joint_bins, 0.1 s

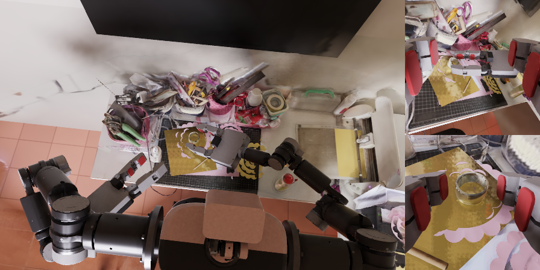R joints -69 95 -146 74 -151 36 -22, 435 122 33, 35 74 -57, 91 -41 3, 79. L joints -123 -47 77 115 -86 109 -154, 258 252 230, 79 -56 -24, -36 -75 55, 106. Camera 6 58 1296, 33 2 -94, 11 -99 1

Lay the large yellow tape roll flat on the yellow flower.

129 128 128 130 127 130 130 206 128 128 128 128 128 128 128 255
